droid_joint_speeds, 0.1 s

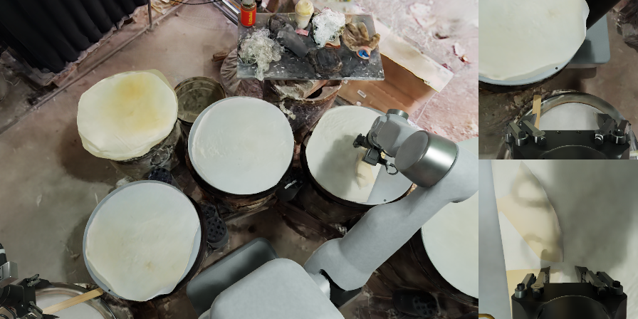R joints -78 -52 -22 103 -6 23 -4, 257 -644 811, 13 -20 -97, 85 53 0, 38. L joints 85 59 -11 -87 -67 -23 78, 329 450 939, -30 -15 -94, -95 5 29, 88. Camera 127 -31 1899, 29 -18 -94, -52 -85 0

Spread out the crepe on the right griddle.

[0.02, -0.05, 0.01, -0.04, 0.03, 0.09, -0.01, 0.55, 0.00, 0.00, 0.00, 0.00, 0.00, 0.00, 0.00, 0.00]
